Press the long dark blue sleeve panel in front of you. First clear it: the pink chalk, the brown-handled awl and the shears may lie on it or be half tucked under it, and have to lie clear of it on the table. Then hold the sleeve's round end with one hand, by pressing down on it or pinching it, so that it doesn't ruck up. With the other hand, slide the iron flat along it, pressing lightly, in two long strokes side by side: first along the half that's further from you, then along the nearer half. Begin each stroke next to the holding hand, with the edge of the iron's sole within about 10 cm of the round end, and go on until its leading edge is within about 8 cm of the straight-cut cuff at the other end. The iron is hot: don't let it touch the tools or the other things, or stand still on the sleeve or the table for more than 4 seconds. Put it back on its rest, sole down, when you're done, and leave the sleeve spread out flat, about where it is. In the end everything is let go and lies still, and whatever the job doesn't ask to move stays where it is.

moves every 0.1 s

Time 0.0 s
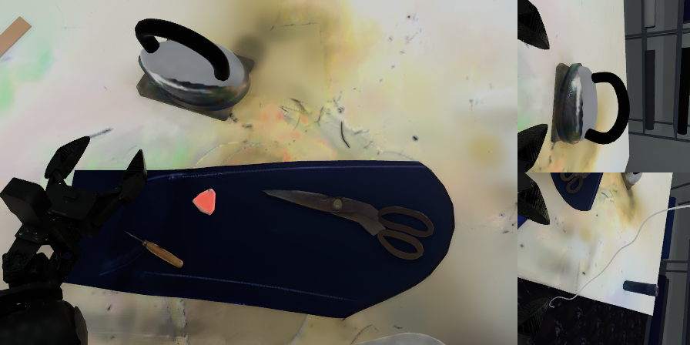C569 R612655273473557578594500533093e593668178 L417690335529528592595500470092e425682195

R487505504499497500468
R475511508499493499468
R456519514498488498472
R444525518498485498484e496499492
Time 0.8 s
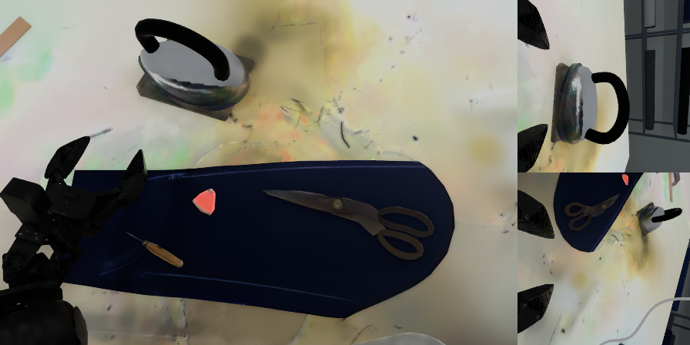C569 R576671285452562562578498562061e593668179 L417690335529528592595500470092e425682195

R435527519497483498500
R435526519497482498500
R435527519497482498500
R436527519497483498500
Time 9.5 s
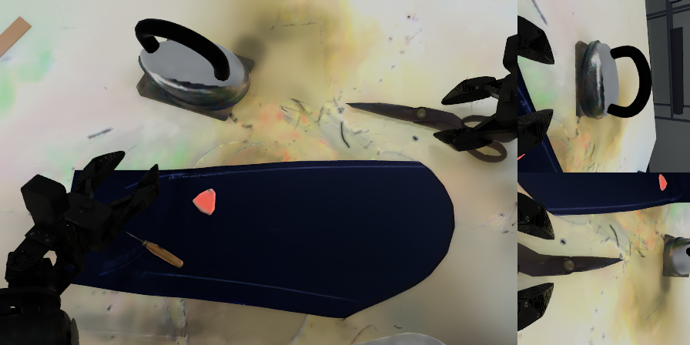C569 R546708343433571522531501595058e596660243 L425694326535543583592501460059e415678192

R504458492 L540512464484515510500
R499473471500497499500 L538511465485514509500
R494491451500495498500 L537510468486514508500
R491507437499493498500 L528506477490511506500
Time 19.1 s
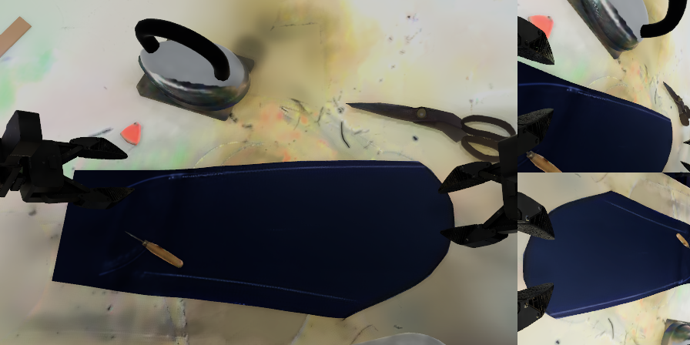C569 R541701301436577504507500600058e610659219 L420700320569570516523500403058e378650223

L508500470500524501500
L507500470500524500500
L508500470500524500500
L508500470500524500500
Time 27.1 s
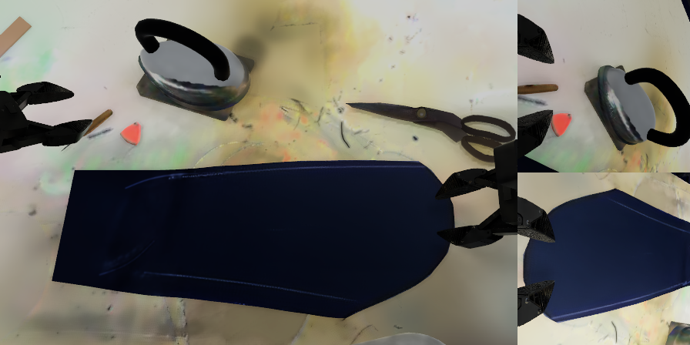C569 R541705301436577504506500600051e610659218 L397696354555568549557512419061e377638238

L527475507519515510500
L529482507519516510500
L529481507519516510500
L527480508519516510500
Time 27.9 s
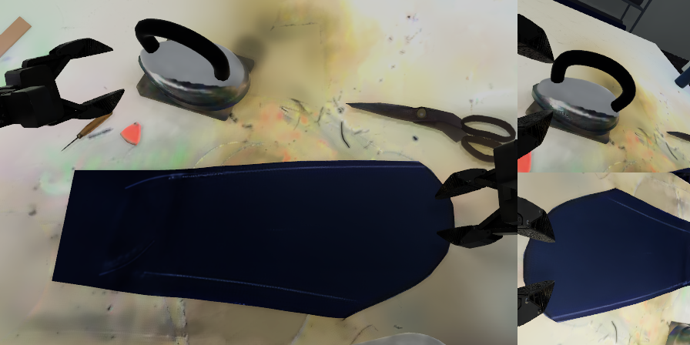C569 R541705301436577504506500600051e610660218 L420679361560556557506568427061e378640238

L530477510520515509500
L527478511519515509500
L527481510518515509500
L520484509514511507500
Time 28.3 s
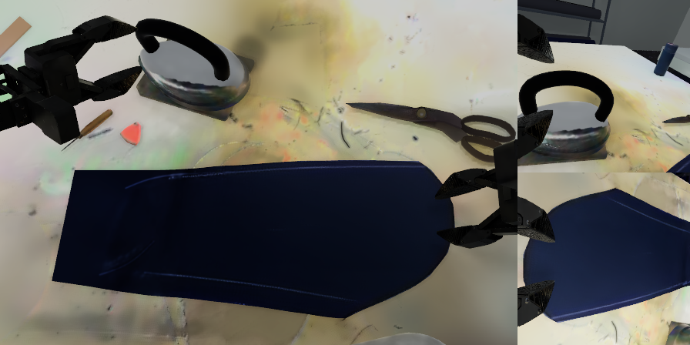C569 R541705301436577504506500600051e610660218 L431671364565548558483584449061e381641244

L514488506510508505500
L506494503505504502500
L502498501
hold
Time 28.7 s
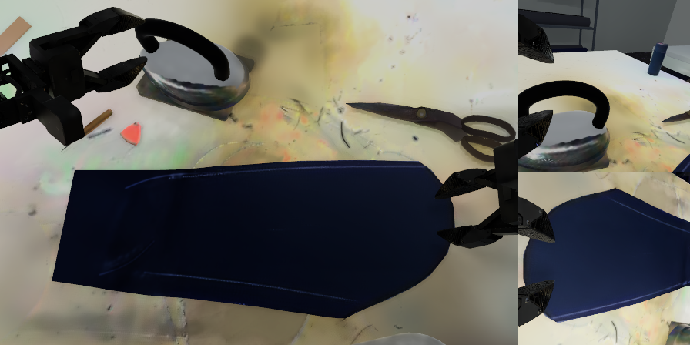C569 R541705301436577504506500600051e610660218 L434668366567546558478587456061e383641247

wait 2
L506505505
L512509510
L517512513
L517512515499500500500
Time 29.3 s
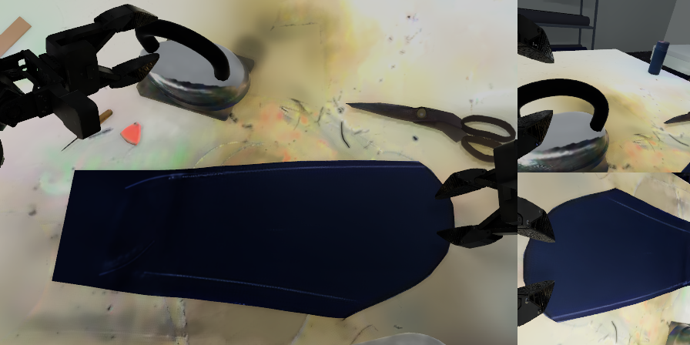C569 R541705301436577504506500600051e610660218 L438672369567547558478587456061e387643251

L517512515
L518512515
L516511513
L515510512
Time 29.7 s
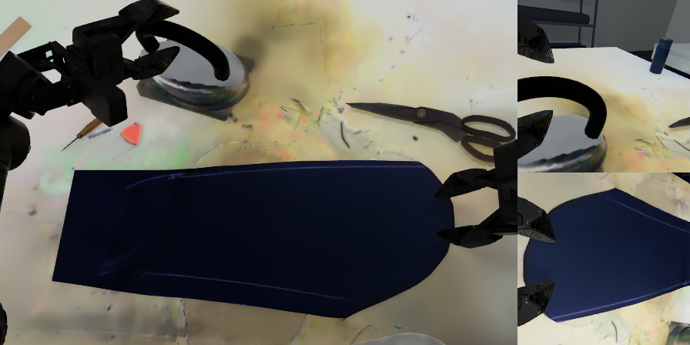C569 R541705301436577504506500600051e610660218 L445677375567547558478587455061e393645256

L508505507
L503501502
hold
hold
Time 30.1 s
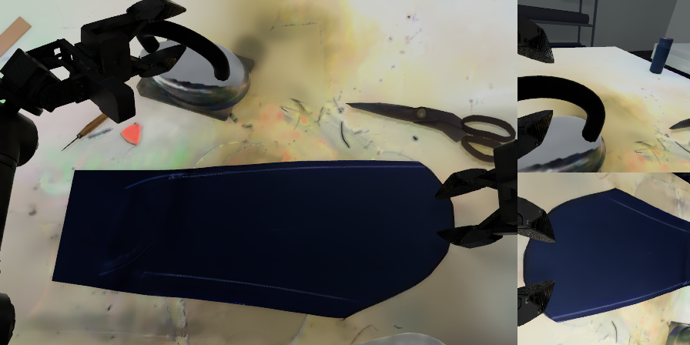C569 R541705301436577504506500600051e609660218 L447678376567547557478587455061e394645258

R500510500 L499500500500499501460
R500521500 L499500500500499501460
R500522498 L500501499500500501460
R500516498 L499502500500500500464
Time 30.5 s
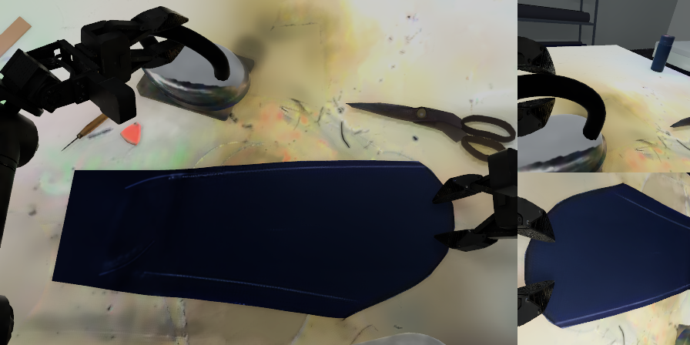C569 R541712301436577504506500600051e608661217 L446678376566548558477586455028e394645258

R500510500 L500498501500500499473
R500509500 L500498501500500500473
R501506500 L500498501500500500473
R501505499
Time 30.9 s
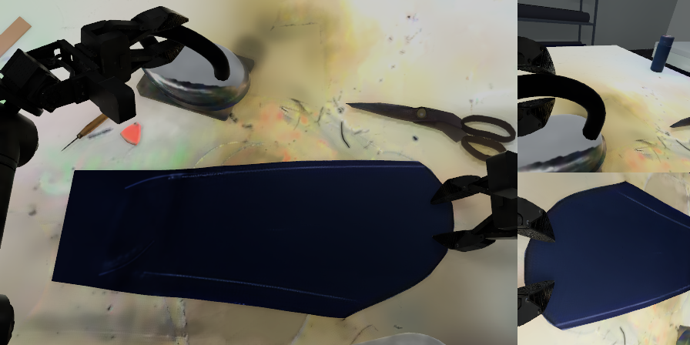C569 R540713301435576504506499600051e608662216 L446678376567548557478586455028e394645258

R502505499 L500490501
R502505499 L500482501
R502505499 L500473501
R502504499 L500464502
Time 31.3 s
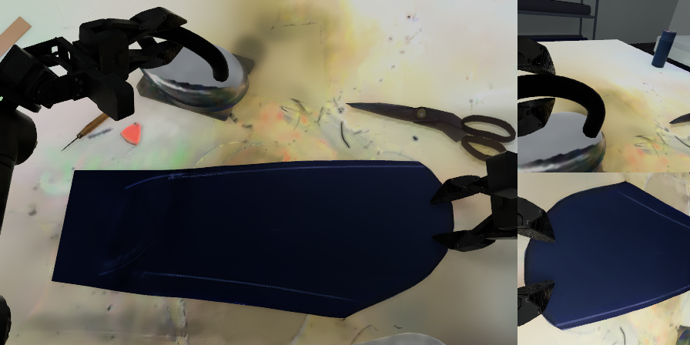C569 R540713301435576504506499600051e608662216 L445678375565552556475583451028e393644257

R502504499 L502456504504500497490
R502504499 L504449506505500496490
R502505499 L506448506506501496490
R502505499 L505451505506501496490
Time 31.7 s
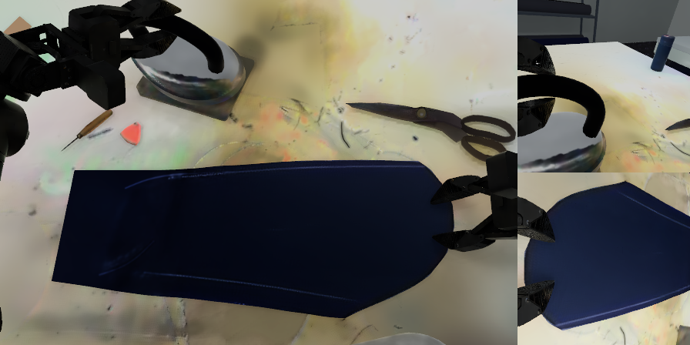C569 R540713301435576504506499600051e608662216 L445669375564552556475583451028e392643257

R502504499 L504462505505500496490
R502504499 L503470504504500496490
R502504499 L504475504504501496490
R502504499 L504475504504501496490
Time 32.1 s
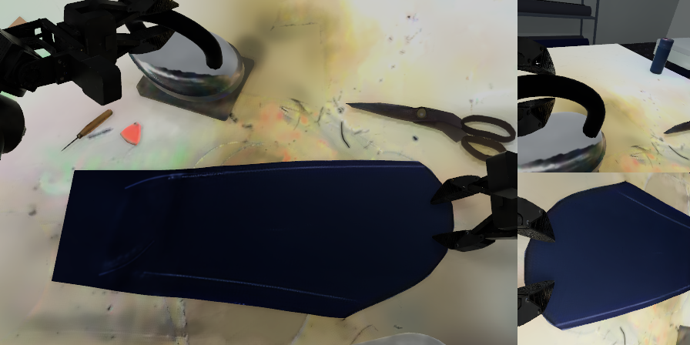C569 R540713301435576504506499600051e608662216 L445667375564552556475583451028e391642257

R502504499 L504475505505500496490
R502504499 L504475504505500496490
R502504499 L503479503504501497490
R502504499 L501490501
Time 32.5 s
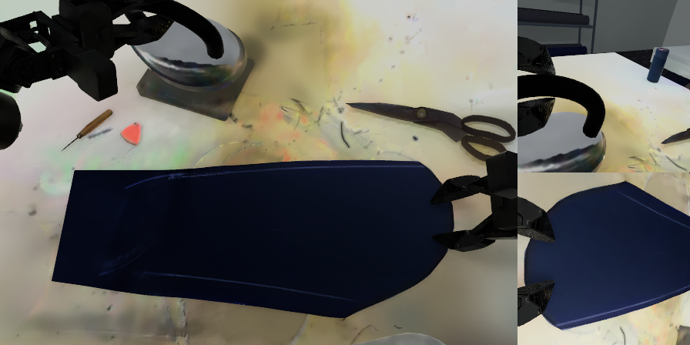C569 R540713301435576504506499600051e608662216 L446661376566548557477586454028e391641257

R502504499 L499497501
R502504499
R502504499
R502504499
R502504499
R502504499 L508500492
R502504499 L516500485
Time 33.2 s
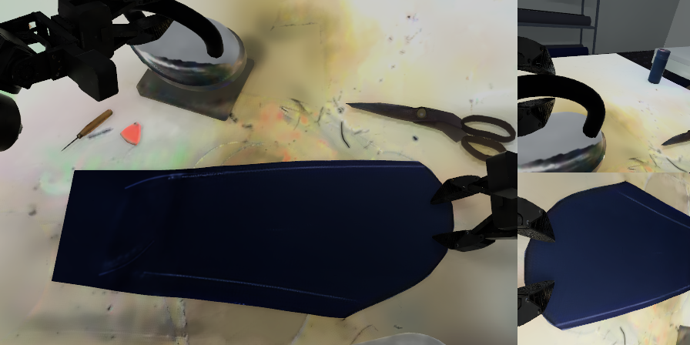C569 R540713301435576504506499600051e608662216 L447661375566548558477586454028e390642255

R502504499 L529501473500500500490
R502504499 L536501466
R502504499 L542502459500500500490
R502504499 L544502457
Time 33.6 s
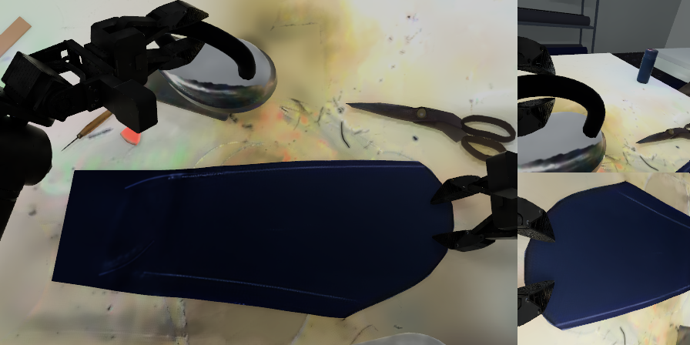C569 R540713301435576504506499600051e608662216 L461661362565548559480586453028e386646246

R502504499 L544502456500500501490
R502504499 L543503457501499501490
R502504499 L543503458e505518485
R502504499 L544502457e509521489
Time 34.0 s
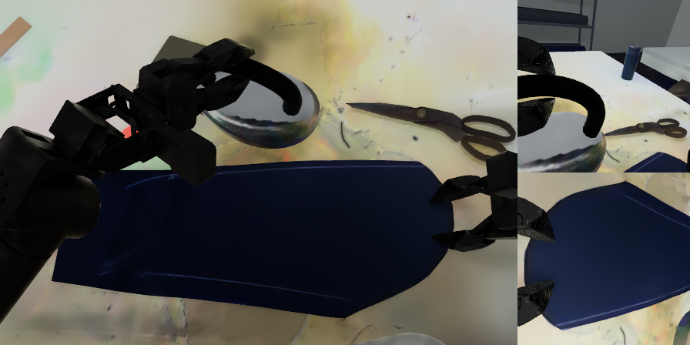C569 R540713301435576504506499600051e608662216 L478661346564548560480586453028e385651240

R502504499 L545502457501499501490
R502504499 L545502457
R502504499 L547503455
R502504499 L548503454500500500490
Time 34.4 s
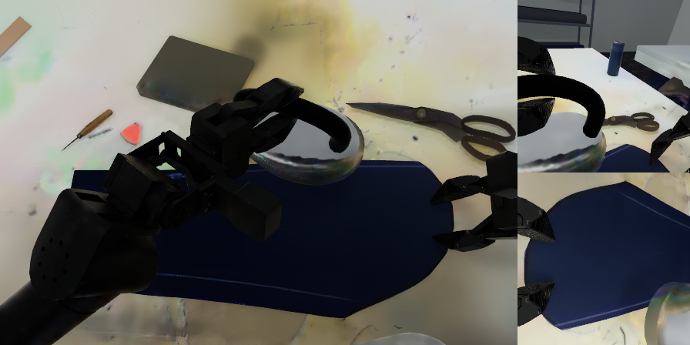C569 R540713301435576504506499600051e608662216 L494662330562549562481586452028e391659238

R502504499 L545504458
R502504499 L544505459
R502504499 L532511471
R502504499 L521518482
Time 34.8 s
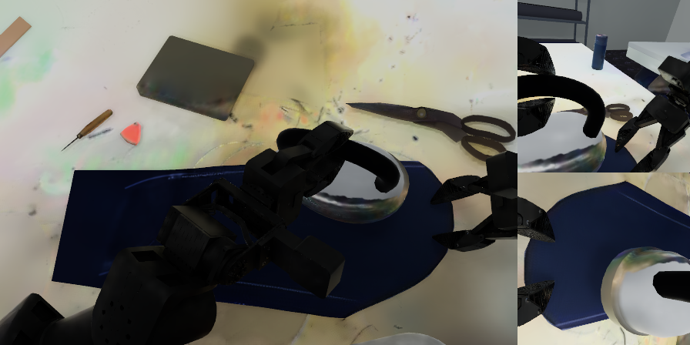C569 R540713301435576504506499600051e608662216 L508666317563549561481585452028e400666238

R502504499 L509523494
R502504499 L504525498
R502504499 L503523499
R502504499 L502522499
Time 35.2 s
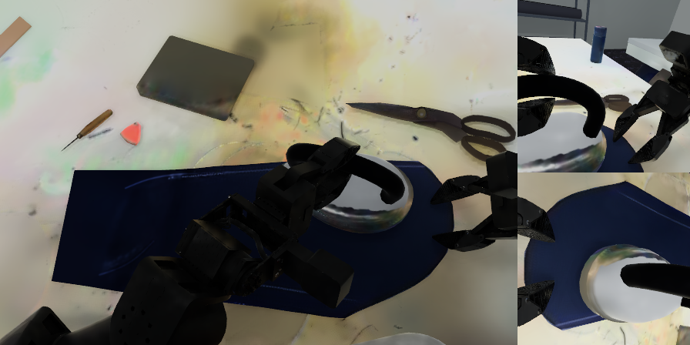C569 R540713301435576504506499600051e608662216 L510676316563549561481585451028e400668234

R502504499 L501518500
R502504499 L500514499
R502504499 L497508499
R502504499 L493508499e497501491
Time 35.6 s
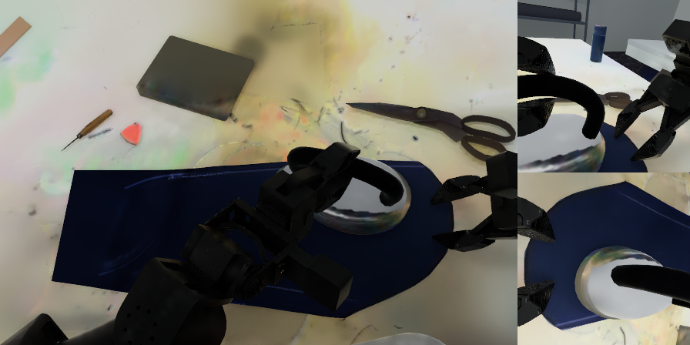C569 R540713301435576504506499600051e608662216 L510679316564547561482586453028e398668232

R502504499 L485508500501498502490
R502504499 L480508500500498502490
R502504499 L472508500
R502504499 L466507500500498502490
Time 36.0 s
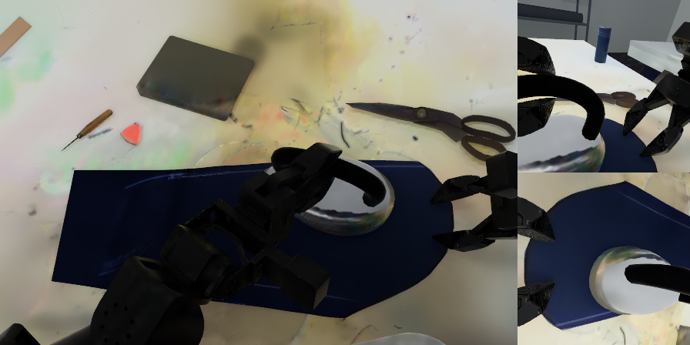C569 R540713301435576504506499600051e608662216 L502679316563546562483587453028e392664228

R502504499 L460507502500497503490
R502504498 L458507502500498503490
R502504498 L457507501500498503490
R502504499 L456507502500498503490
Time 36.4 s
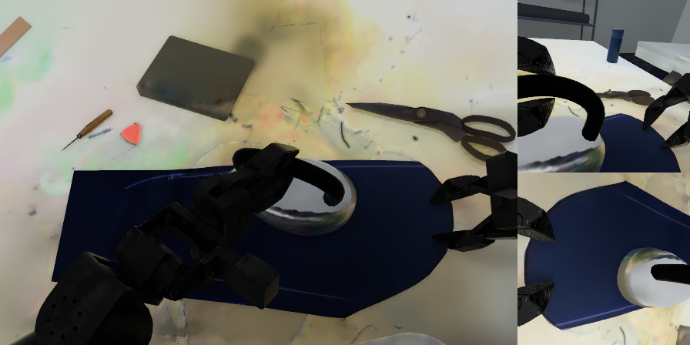C569 R540713301435576504506499600051e608662216 L487679317562546563484587453028e380652222

R502504499 L456507502500498503490
R502504498 L456507502500498503490
R502504498 L456508503501498503490
R502504498 L457508502501499504490
